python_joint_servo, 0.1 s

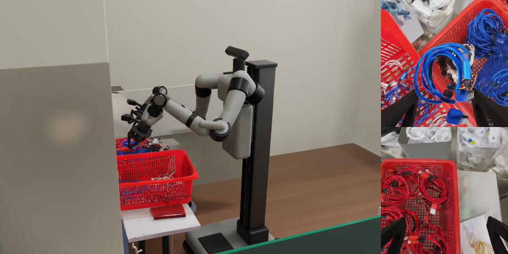R joints 5 22 25 -143 51 89 19, 506 -291 156, 72 -1 -70, 0 -100 1, 89. L joints -39 22 -27 -110 24 86 -22, 586 47 184, 39 -34 -86, -71 -70 -5, 60. Torso joints 536. Base. Camera 995 1713 886, -36 -87 -34, -92 38 0
right.servo_j([0.093, 0.383, 0.434, -2.489, 0.898, 1.561, 0.340])
right.gripper.move(0.089)
left.servo_j([-0.678, 0.385, -0.465, -1.919, 0.423, 1.498, -0.377])
left.gripper.move(0.060)
torso.move(0.536)
base.move(0.000, 0.000, 0.000)

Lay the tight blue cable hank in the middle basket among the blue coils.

left.servo_j([-0.641, 0.227, -0.430, -1.844, 0.613, 1.562, -0.038])
left.gripper.move(0.055)
base.move(0.000, 0.000, -0.001)
